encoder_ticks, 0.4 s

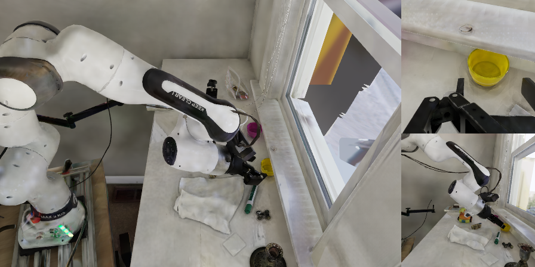R joints -21 9 10 -123 127 167 44, 649 -150 43, 82 3 -57, 4 -100 -1, 72. Camera 300 -603 742, 22 67 -71, 95 -32 0
1812,2153,2156,645,3497,3951,2547,72

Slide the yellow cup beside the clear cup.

1815,2184,2157,675,3509,3956,2532,72
